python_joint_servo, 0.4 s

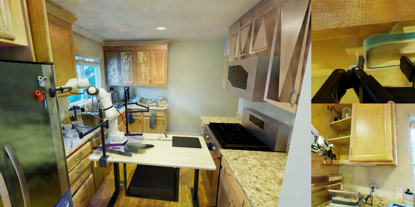R joints 14 21 21 -71 -41 132 53, 745 355 532, 77 3 -64, 6 99 12, 56. Camera -694 1546 772, 12 -97 -20, -99 -12 0
arm.servo_j([0.241, 0.366, 0.373, -1.245, -0.715, 2.303, 0.932])
arm.gripper.move(0.056)

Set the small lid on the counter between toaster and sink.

arm.servo_j([0.258, 0.352, 0.375, -1.273, -0.725, 2.303, 0.965])
arm.gripper.move(0.055)
